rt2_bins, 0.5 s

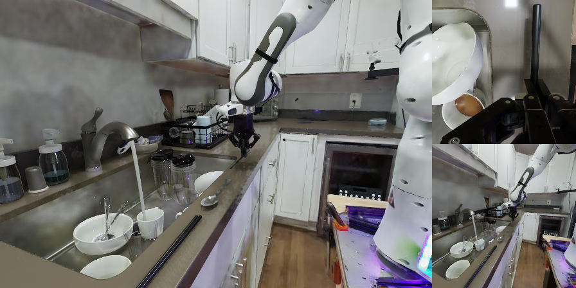R 442 -300 39, -2 -16 -99, -100 2 1, 7. Camera 239 534 278, 35 -91 -23, -93 -36 0

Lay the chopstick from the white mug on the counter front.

0 128 128 116 128 128 129 255
